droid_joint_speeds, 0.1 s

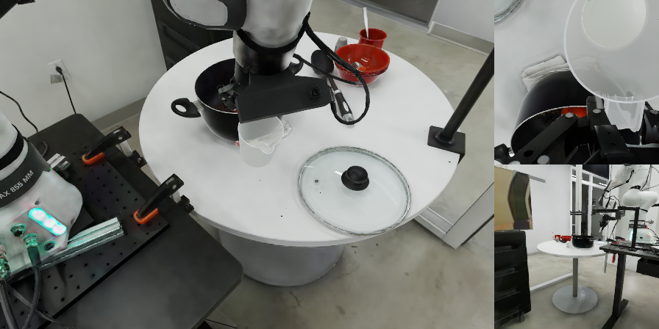R joints -64 5 38 -151 38 150 -119, 393 -133 195, 15 33 -93, -87 50 4, 26. Camera 59 -467 582, 45 47 -76, 69 -72 -4

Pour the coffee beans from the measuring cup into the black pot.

[0.40, 0.49, -0.44, -0.01, -1.02, 0.58, 0.87, 1.00]
